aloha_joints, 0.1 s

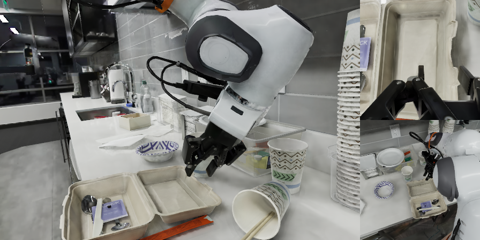R joints -27 22 -6 -109 29 107 63, 498 -191 79, -6 56 -83, 93 -28 -26, 51. Camera 151 -544 307, 63 75 -21, 75 -66 -7
[-0.477, 0.385, -0.098, -1.908, 0.512, 1.862, 1.091, 0.58]

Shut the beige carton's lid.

[-0.506, 0.553, -0.084, -1.736, 0.548, 1.761, 1.080, 0.50]
